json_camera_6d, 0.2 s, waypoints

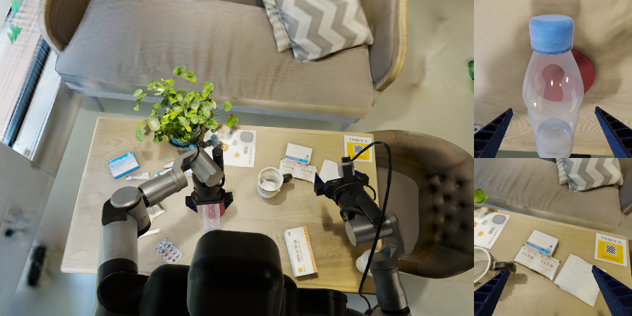R 312 44 1141, -16 -53 83, 98 -21 6, 103. L -98 190 1302, 1 56 83, 99 -9 5, 103. Camera 1334, 1 -35 -94
{"right": {"position": [0.312, 0.044, 1.141], "rotation": [-0.138, -0.821, -0.554, 0.977, -0.206, 0.061], "gripper": 0.103}, "left": {"position": [-0.098, 0.190, 1.302], "rotation": [-0.101, -0.824, 0.558, 0.995, -0.091, 0.045], "gripper": 0.103}}

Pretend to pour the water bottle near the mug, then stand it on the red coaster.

{"right": {"position": [0.312, 0.044, 1.142], "rotation": [-0.139, -0.821, -0.554, 0.976, -0.207, 0.062], "gripper": 0.103}, "left": {"position": [-0.099, 0.195, 1.308], "rotation": [-0.091, -0.816, 0.571, 0.996, -0.084, 0.039], "gripper": 0.103}}
